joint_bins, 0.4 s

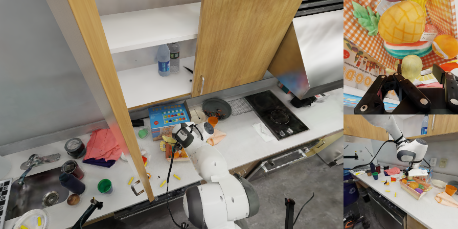R joints 2 21 -3 -116 49 146 -94, 658 39 147, 30 40 -87, -80 60 0, 64. Camera 91 159 1174, 62 -9 -78, -15 -99 0

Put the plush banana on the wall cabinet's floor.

128 139 132 134 133 134 125 185
